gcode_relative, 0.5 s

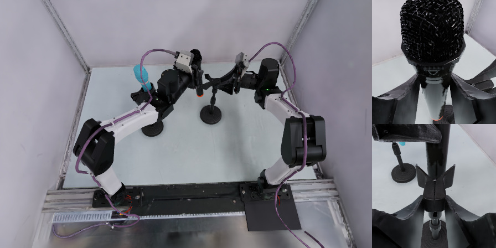R 391 -130 255, 30 95 -6, 95 -30 -1, 26. L 421 -42 302, 84 -55 0, -54 -83 12, 36. Camera -181 15 937, 49 -1 -87, -4 -100 -1

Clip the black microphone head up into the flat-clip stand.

T1 G91 G1 X0.0 Y0.0 Z0.0 A0.0 B0.0 C0.0 S0.0
T2 G91 G1 X-7.3 Y-18.1 Z1.1 A0.1 B-0.5 C-1.1 S0.0
